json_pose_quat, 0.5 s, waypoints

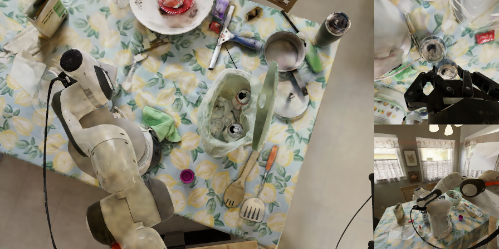R 753 173 101, 5 -12 -99, 88 47 -1, 66. Camera 367 -67 1544, 14 -2 -99, -10 -99 1
{"arm": {"position": [0.753, 0.173, 0.101], "rotation": [0.049, 0.515, 0.855, -0.038], "gripper": 0.066}}

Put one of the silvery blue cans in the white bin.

{"arm": {"position": [0.759, 0.174, 0.101], "rotation": [0.056, 0.518, 0.853, -0.031], "gripper": 0.065}}
